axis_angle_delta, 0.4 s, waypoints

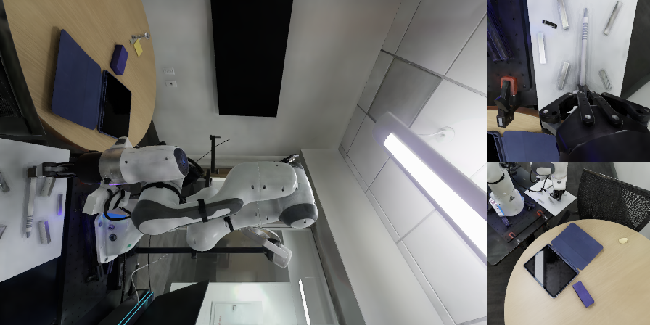R 151 252 24, -9 0 -100, 1 100 0, 8. Camera 147 731 499, 7 -100 3, 1 3 100

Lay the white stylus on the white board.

rotation: -0.80 0.56 0.21 0.3; gripper: 0.3
